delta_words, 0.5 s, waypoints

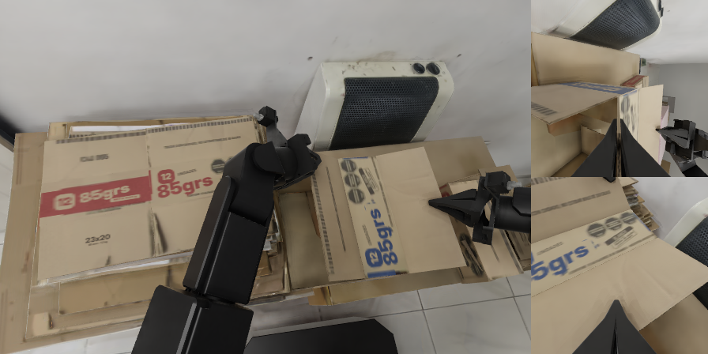R 378 498 173, -71 62 33, 41 -2 91, 0. L 152 499 254, 76 52 38, 54 -84 7, 2. Camera 733, 10 92 39, 99 -11 0

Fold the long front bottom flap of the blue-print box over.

R left 1 down 73 near 2 tipaway 2 cw 1 tipleft 6 L right 0 tipaway 0 close 2
